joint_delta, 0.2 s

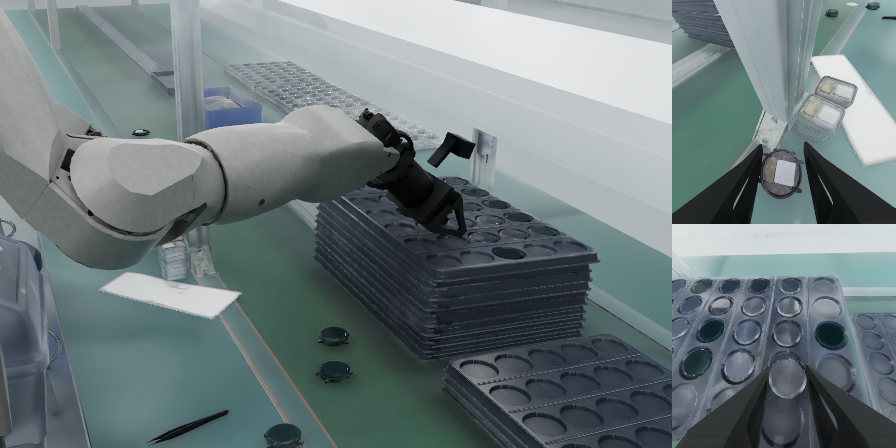R joints -30 -37 44 85 -71 -34 -31, 722 -210 176, 70 10 -71, 8 -99 -7, 43. L joints -20 47 -18 -98 15 2 30, 394 246 41, 47 -66 -58, -84 -55 -5, 49. Camera 106 -1238 635, 36 86 -36, 92 -39 0

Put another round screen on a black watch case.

R500499501501501503500494 L493501504492503508495489
